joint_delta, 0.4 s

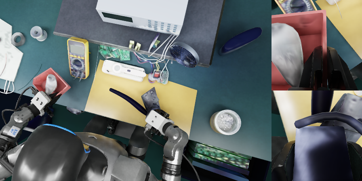R joints 18 -34 -10 -31 -8 19 72, 141 -162 79, 22 59 -78, 94 -35 0, 56. L joints 67 58 33 -35 -37 0 -21, 137 240 125, 66 -35 -67, -56 -81 -13, 5. Camera 183 -153 876, 6 11 -99, 24 -97 -9

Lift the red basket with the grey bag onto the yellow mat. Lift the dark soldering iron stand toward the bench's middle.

R437437571553516440525459 L551507484391580496503495
